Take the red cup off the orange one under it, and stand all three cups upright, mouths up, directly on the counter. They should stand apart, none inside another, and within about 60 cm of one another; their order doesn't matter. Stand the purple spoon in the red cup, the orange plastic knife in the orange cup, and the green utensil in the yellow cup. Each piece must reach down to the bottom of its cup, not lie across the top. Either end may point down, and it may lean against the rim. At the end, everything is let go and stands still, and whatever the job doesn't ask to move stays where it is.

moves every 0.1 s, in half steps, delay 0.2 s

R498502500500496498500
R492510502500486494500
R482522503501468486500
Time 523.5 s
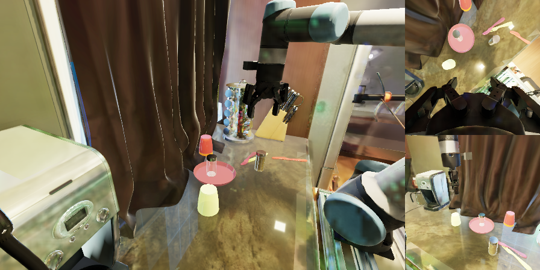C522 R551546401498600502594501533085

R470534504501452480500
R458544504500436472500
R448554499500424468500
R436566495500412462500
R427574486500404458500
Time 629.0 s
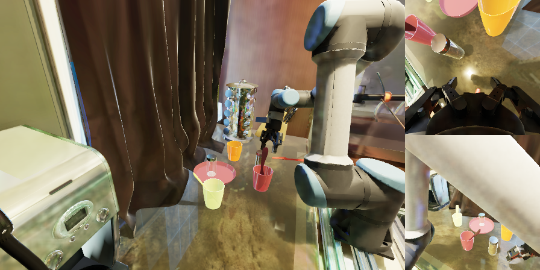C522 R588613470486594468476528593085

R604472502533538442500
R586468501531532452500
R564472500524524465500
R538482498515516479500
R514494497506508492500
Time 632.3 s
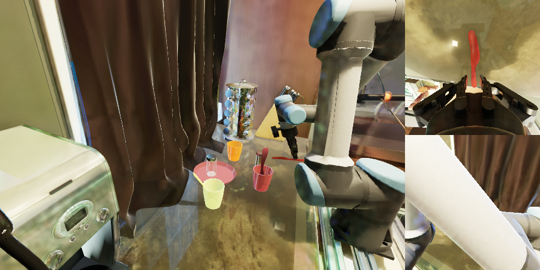C522 R620618470533594493519500598032

R504508498
R504508498
R504508498
R504508498
R506508498
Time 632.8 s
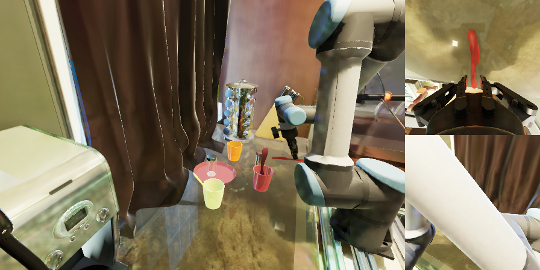C522 R620618470533594494519500598032

R506508498
R504508498
R504508498
R504506498
R504506498
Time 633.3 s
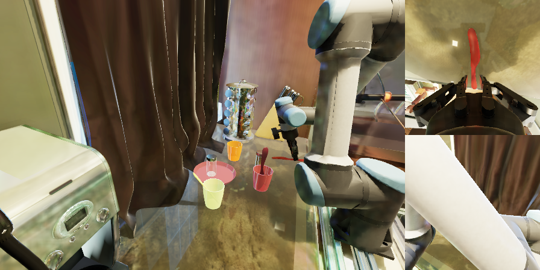C522 R621620470533594493519500598032

R502504500
R502504500
hold
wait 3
R500500500500500500468
R500500500500500500468
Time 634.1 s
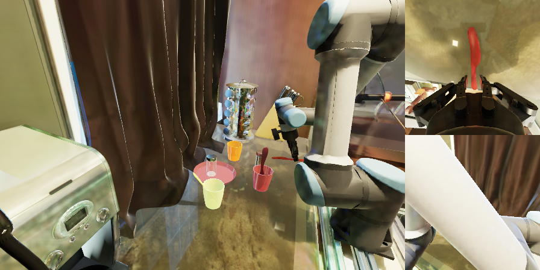C522 R621620469533594493519501598032

R500500500500500500471
R500500500500500500487
R500500500500500500488
R500500500500500500488
R498488502500500500488
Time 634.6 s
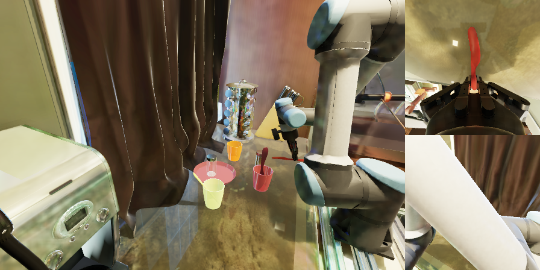C522 R621620469533594493519501598012

R494476502
R490468503
R488466503
R488466503
R488464503
R490474503
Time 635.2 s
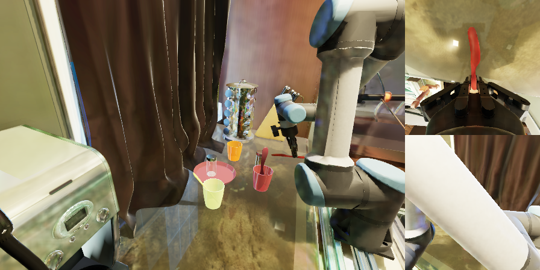C522 R620616470533594492519501598012

R494484504
R498494502
R498494502
R498496502
hold
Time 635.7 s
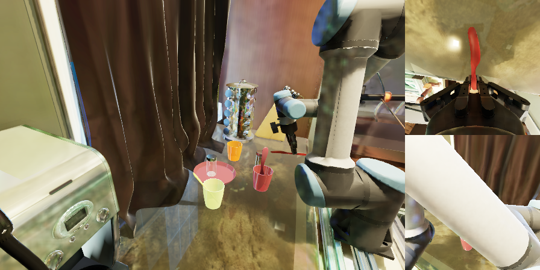C522 R618612470533594492519501598012

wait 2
R494498502
R480496503498506506490
R460492504495514512490
R438486505491522518490
R420480502487526521490
R406470499483532523490
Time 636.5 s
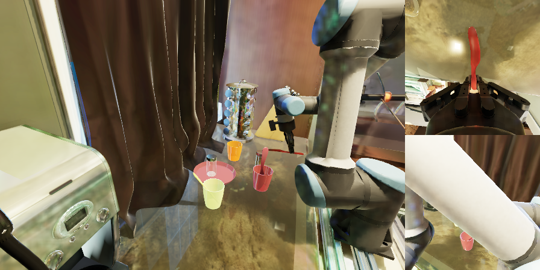C522 R612610471527596488526504596012

R396460492479536525490
R389446486477540523490
R387438478473542521490
R391430474471542516490
R399428472469540512490
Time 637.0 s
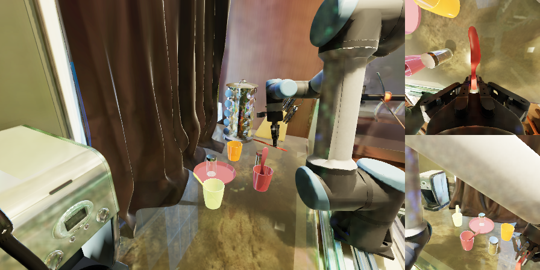C522 R591601469505595470547524585012

R409428473471536510490
R425436474474530507490
R443450479480522505490
R465470488486514501490
R484488495494506500490
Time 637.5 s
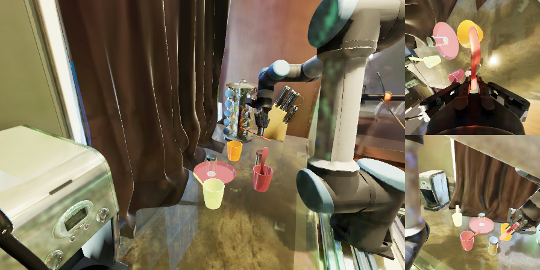C522 R570584463485586452566545561012

hold
hold
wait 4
R496502496496506502490
R485504487484518503490
R467502478466538502490
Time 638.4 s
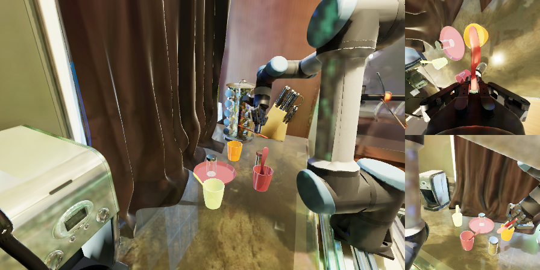C522 R567581462483584449568548555012

R451498473448556501490
R439486479432570498490
R432476490420578496490
R431468510410582489490
R436464531405582485490
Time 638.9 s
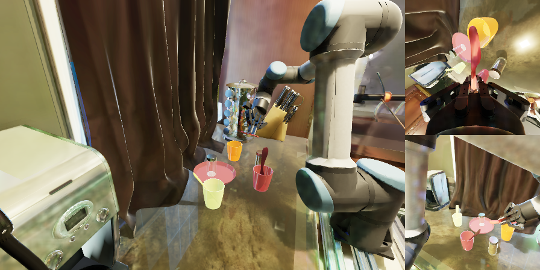C522 R555579456455558432581559497012

R445466549403576483490
R457470562409568483490
R468480566419556486490
R479488559437542489490
R490494542458526494490
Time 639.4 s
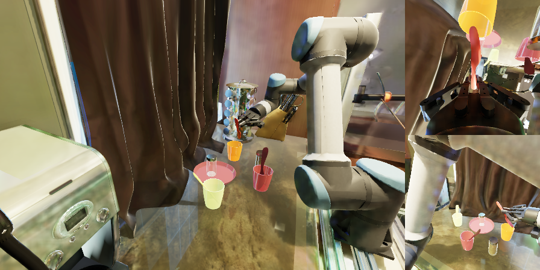C522 R543572466421516441561516422012

R497498520482512497490
R502500508
hold
hold
hold
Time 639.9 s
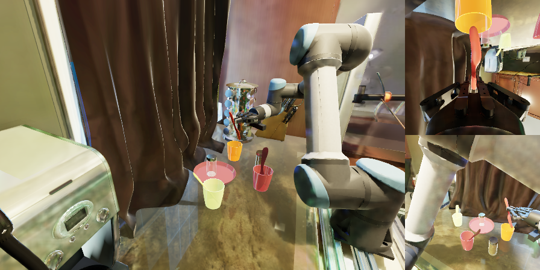C522 R541572471415508448552500414012

R494508498
R486516493
R481522489
R479524487
R481524487
R486528491
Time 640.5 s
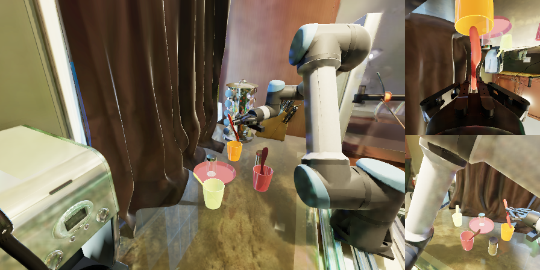C522 R539575470415509449551500414012

R494530496
R498534498
R498534496
R498526496
R498526496
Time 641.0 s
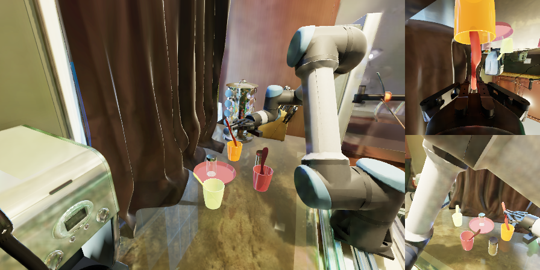C522 R537580469415509449551500414012

R498528498
R498536498
R498536498
R498526496
R498526496
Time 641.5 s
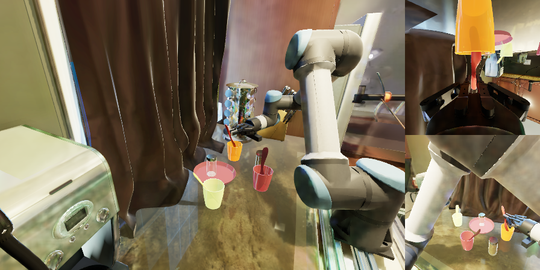C522 R537587469415509449551500414012

R500528498
R502534500
R502530500
R502518498500500500540
R500508496500500500540
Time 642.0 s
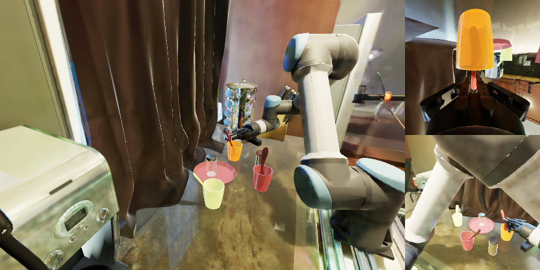C522 R537594469415509449551500414012

R500502496498500500540
R500500498498500500532
R500500498500500500519
R500500498500500500507
R506490502500500500529
